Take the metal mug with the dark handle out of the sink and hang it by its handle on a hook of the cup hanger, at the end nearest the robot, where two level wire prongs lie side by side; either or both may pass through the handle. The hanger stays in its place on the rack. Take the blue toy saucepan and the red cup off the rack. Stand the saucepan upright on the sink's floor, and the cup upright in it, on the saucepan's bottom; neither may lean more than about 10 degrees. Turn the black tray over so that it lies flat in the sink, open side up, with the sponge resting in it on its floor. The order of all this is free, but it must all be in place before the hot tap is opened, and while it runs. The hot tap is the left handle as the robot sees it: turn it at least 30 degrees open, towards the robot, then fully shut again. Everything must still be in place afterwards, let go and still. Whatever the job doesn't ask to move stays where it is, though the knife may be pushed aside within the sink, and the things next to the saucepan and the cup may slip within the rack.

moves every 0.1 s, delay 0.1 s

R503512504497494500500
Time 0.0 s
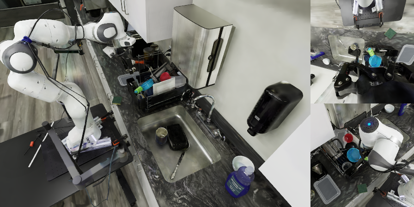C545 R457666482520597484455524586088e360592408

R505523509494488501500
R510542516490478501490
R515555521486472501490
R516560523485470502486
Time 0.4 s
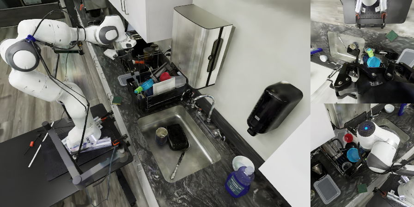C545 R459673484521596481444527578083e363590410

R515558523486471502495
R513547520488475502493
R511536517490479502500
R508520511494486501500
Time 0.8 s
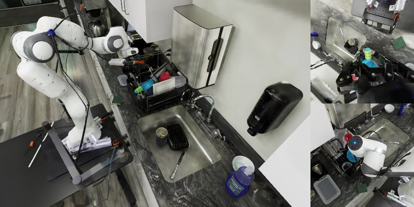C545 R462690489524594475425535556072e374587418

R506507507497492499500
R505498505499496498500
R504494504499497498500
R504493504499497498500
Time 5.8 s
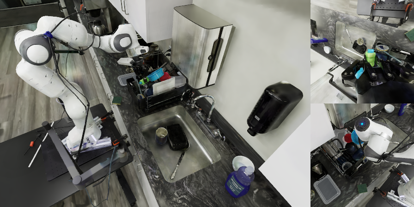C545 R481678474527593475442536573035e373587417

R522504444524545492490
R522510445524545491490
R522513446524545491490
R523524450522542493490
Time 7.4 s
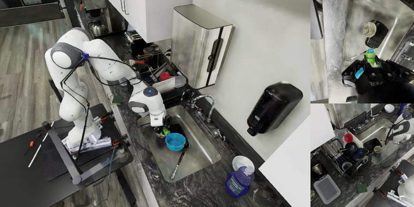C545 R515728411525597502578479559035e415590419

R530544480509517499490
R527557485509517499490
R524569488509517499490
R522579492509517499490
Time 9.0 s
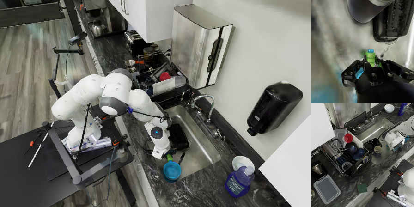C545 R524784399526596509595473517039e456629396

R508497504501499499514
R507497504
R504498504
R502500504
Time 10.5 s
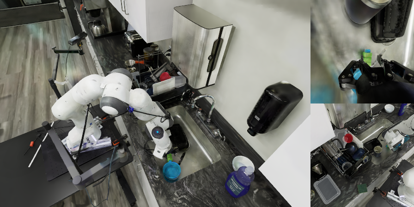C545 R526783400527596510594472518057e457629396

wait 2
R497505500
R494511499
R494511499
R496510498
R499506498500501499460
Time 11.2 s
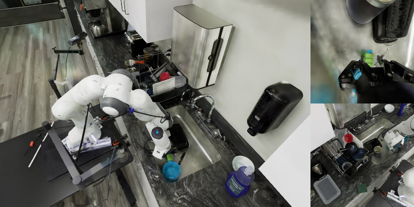C545 R524785400526596510595473518057e457630396

R502502498500500498460
R503500499500500498460
R503500499500500498462
R502500499501500498466
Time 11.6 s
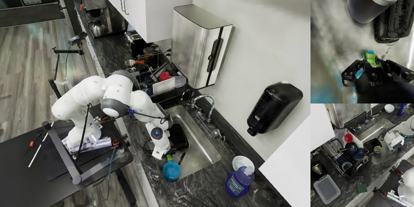C545 R524786400526596509595473518035e457631395

R501501499500500499466
R501501500500500499466
hold
hold
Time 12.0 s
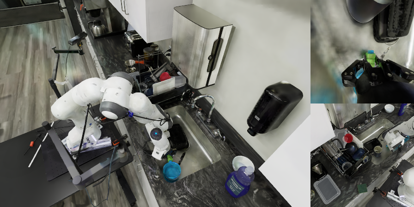C545 R524786400527596510594471517035e457631393

hold
hold
hold
hold
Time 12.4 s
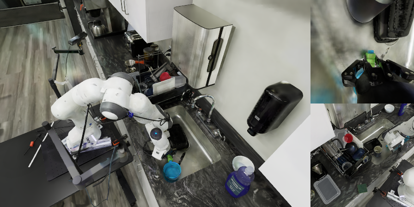C545 R524786400528596509594471518034e457632393

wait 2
R499489501
R498479502
R491472510502498503490
R484466518503495506490
R470466529505490512490
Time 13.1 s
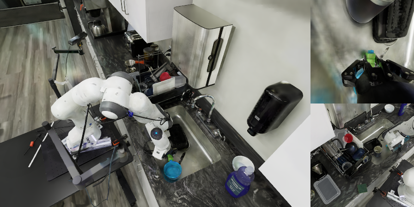C545 R525785401527596511594471519034e456630394

R459468535505487515490
R459475533503489514490
R463482528502491512490
R472494518501495508490
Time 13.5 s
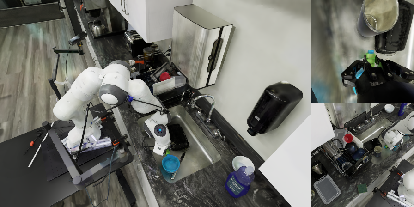C545 R518780410514597519594481530034e455622405

R480503508500498505490
R486509502500500503490
R490513500
R493510500
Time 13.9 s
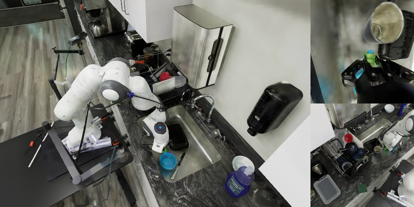C545 R513782415508598521593485533034e455621408

R497505499
R501500499500501500522
R504497499500501499522
R504496499500501499522
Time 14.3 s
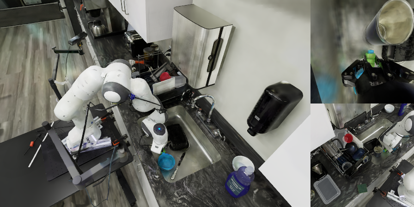C545 R510785415507598520594487533038e456623408

R503496499500501499514
R501497500
R500498500
R499498500
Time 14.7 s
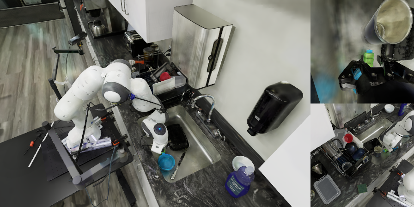C545 R512785414508598520594486533056e456623408

R499498500
R499498500
R499498501
R499498501
R499498501
R499498500
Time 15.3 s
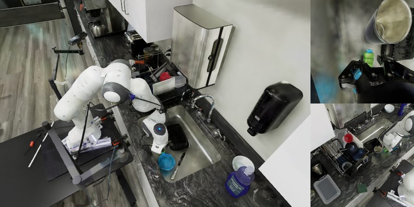C545 R512785414508598520594486532056e456622408

R499498500
R499498500
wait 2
R498499500
R498500500
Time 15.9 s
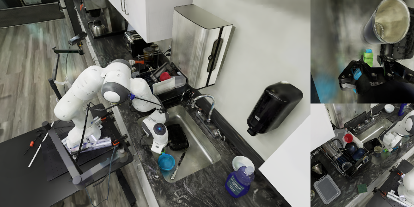C545 R512784414508598520594486531056e456622408

R498500500
R498500500
R498500500
hold
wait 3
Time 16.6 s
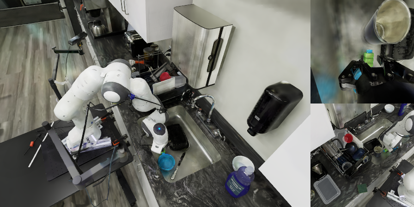C545 R512784414508598520594486532056e456622408

R498485497
R497470494
R501450499500496500500
R506435506499493499500
R515424521498487497500
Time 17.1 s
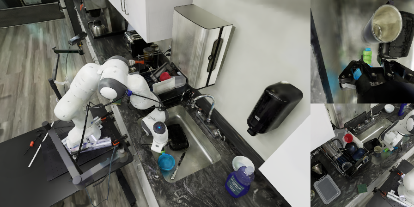C545 R512777413509597521593485533056e452617409

R521419534497483496500
R525420542496481495500
R526422543495480495500
R524425542495480495500
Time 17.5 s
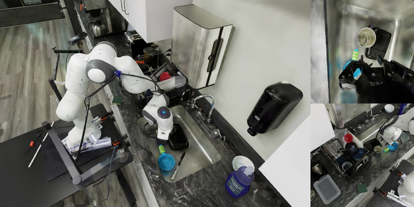C545 R520753424511597522584479550056e439603417

R521427540495480495500
R513429541494480494500
R507429544493479493500
R499429547492479492500
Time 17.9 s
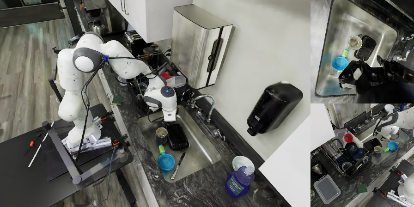C545 R526730439514597522569475568056e426594422

R491429551492478492500
R486429552492478491500
R483429552492478491500
R483429551492478490500
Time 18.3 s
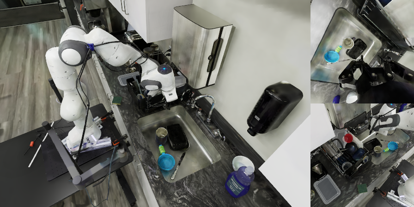C545 R524709456518596521547473584056e411589425

R484429550491478490500
R485437552490477489500
R486445554489476488500
R487464559488475486490
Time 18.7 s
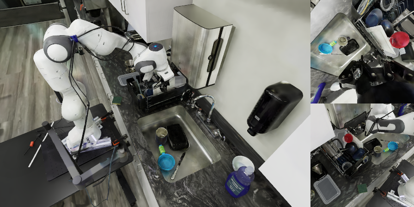C545 R517688473523595519524475594056e397586425

R488479563486474484490
R488494567485474482483
R488503571485474480492
R488507569487476480486
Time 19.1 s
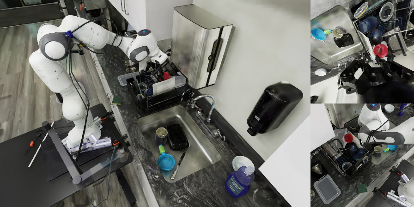C545 R510681493533593515493487599042e391585426

R489509567488478482493
R494508558491482485490
R499507550493485488500
R506504535497491492500
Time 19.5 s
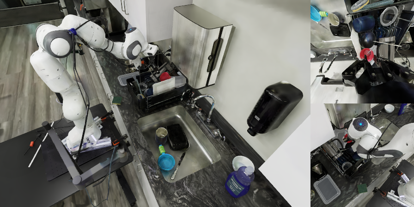C545 R503683510546588512469504595030e391586429

R511502523500496496500
R514499515501499498500
R515498512
R515497512
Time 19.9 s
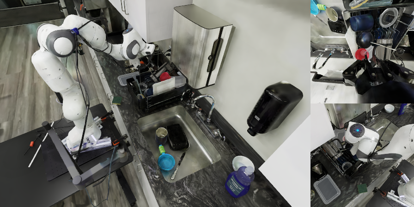C545 R501684514548587512463508593028e392586430

R515497512
R514498511
R511501508
R507502505
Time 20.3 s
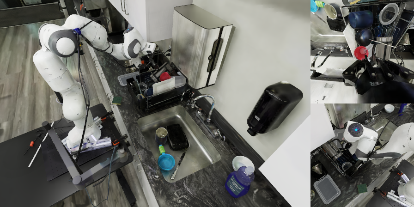C545 R503683516549586513463508593028e394586431

R504501501
hold
R499498497
R498497497
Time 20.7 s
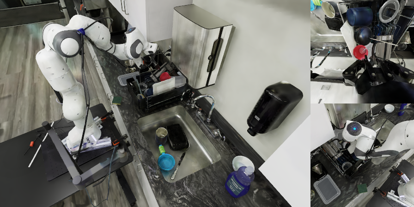C545 R505684518549586513463507593028e397586432

R497498497
R497498497
R497498497
R497498497
R497498497
R497498497
R497499497
R497501497
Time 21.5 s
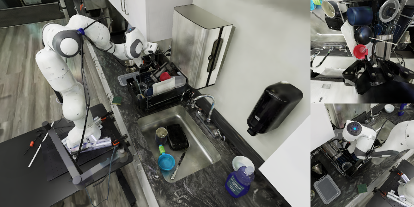C545 R505683518550586513463507593028e397586432

R497501498
R498501499
hold
hold
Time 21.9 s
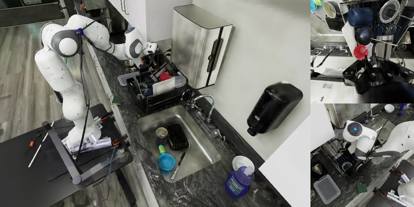C545 R505683517550586513463507593028e396586431

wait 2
R505511502500501498500
R511521503499502497500
R515529505499502497500
R519536509500502499500
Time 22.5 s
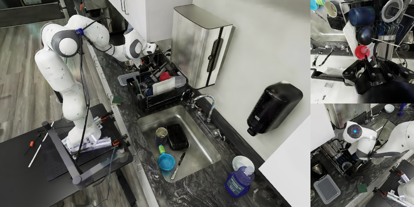C545 R506685516553584510465510593028e397586432

R520535512
R521532514
R523526515
R523523515
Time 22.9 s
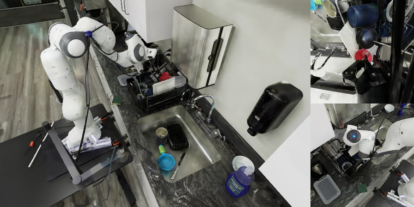C545 R508694516554584508467512594028e404587433

R520517514
R516512512
R513507511
R511505509
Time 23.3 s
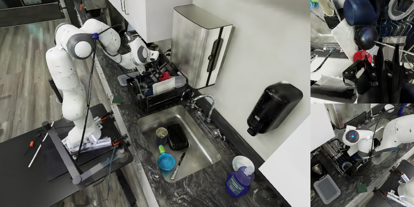C545 R511698517554584508467512594028e409589435

R510504509502499500472
R510504508502499500472
R509505507502499501474
R507505505501500501490
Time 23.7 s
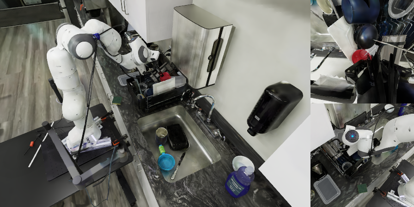C545 R512697518554583510466511594007e410589435

R503506503
R503506503
R503506503
R503506503
R502506503
R502506503
R502506503
R502506503
R502506503
R502506503
R502506503
R502506503
R502506503
R502506503
R502506503
R502506503
R502506503
R502506503
R502506503
R502506503
R499497498
R496487493
R493476487
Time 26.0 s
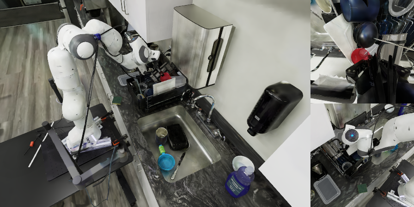C545 R513697518554583510467510594004e411589435

R489465482
R485454476498500502496
R480447471496500503496
R474442463494501505496
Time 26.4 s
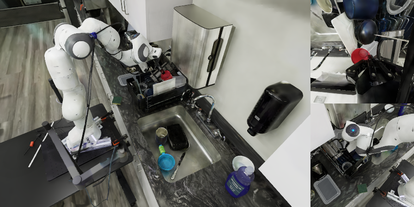C545 R514690517552585512467507594004e406588433

R470438459494501507496
R471446448493502510496
R474455439493502512496
R482473426493502514496
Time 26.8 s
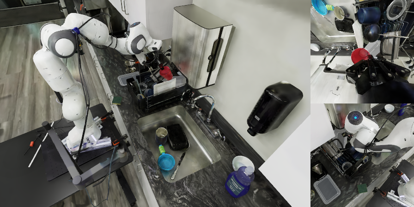C545 R511674506546588505469511595004e394586430

R487488418493502516496
R491499414493502518496
R491503413494502519496
R492509418495502519496
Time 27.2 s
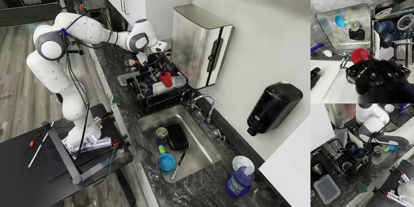C545 R511671479534594493473517595004e388585425

R492514422496501518496
R492528431497501516496
R494542439498500514496
R495556444498500513496
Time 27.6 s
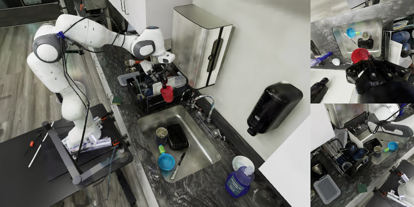C545 R513676453519597485475520595004e390585423

R496565444497499512496
R498567443497499511496
R499567442497499510496
R499566442497499510496
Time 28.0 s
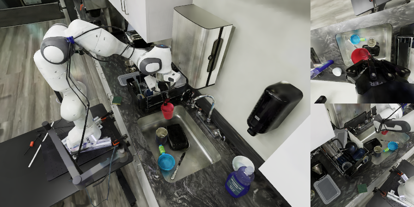C545 R514694434507598481476520595004e400586423

R500565441497499509496
R500564442497499509496
R501564443497499509496
R502565451497499508496
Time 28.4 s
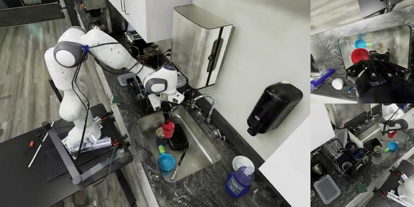C545 R515715415498597476476523594004e414589421

R505565458498498507496
R506568470499498505496
R507570478500497503496
R506568484500497502496
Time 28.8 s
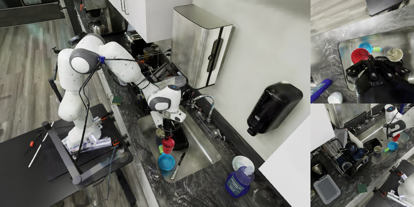C545 R516736401492596474476524594004e430596419

R505565487
R505552489
R505541491
R504522495
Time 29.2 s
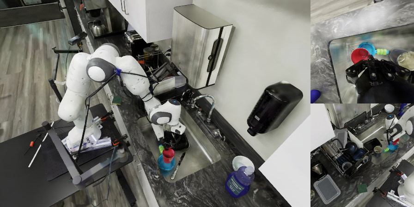C545 R517756397491596474473523593004e443606418

R503507497
R502496500
R501491500
R499491501
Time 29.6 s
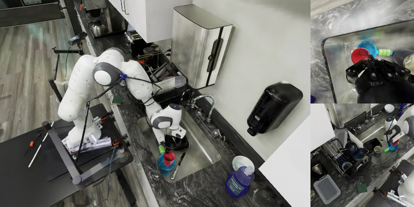C545 R518762395491596474473523593004e448610418

R498492501
R497492501
R497492501
R496493501
R495495501
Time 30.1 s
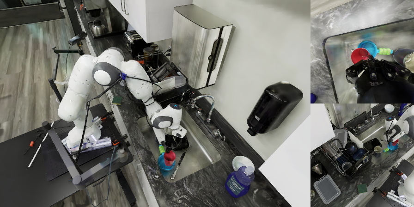C545 R519761395492596473473524593004e448610418

R494497501
R494499501
R495500501
R497500501
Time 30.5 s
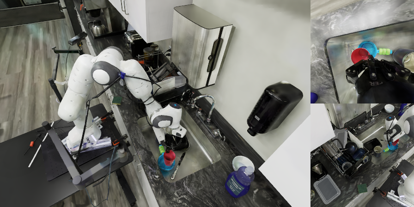C545 R518760395492596473473524593004e447609418

hold
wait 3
R501511503
R500522506
R501531506
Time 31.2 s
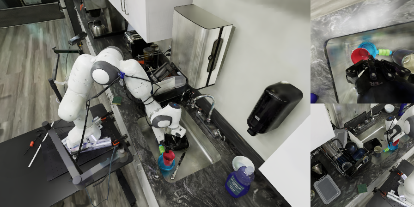C545 R517760396491596473473524593004e447609418

R502540505
R504541503
R507538500
R510528498
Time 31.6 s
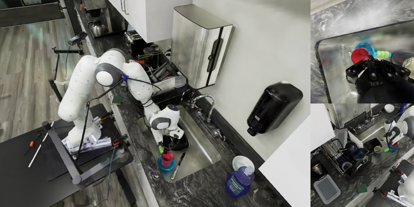C545 R515767398490596474473523594004e449612419

R513519496
R513513496
R513510496
R510509497500500499526
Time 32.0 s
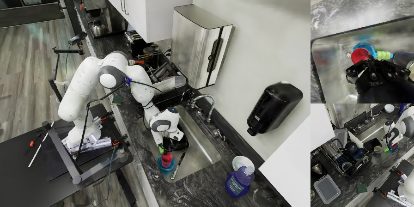C545 R515771398491596474473523594004e452615419

R506508498500500500526
R503505499500500500525
R500502500500500500513
hold
